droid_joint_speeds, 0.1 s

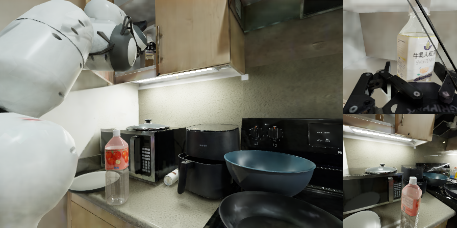R joints 18 33 13 -44 -46 159 -140, 793 361 709, 97 24 -5, 24 -97 0, 88. Camera -39 -291 316, 86 51 0, 51 -86 -1

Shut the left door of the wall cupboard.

[-0.03, -0.16, -0.03, -0.23, -0.07, 0.06, 0.11, 0.00]
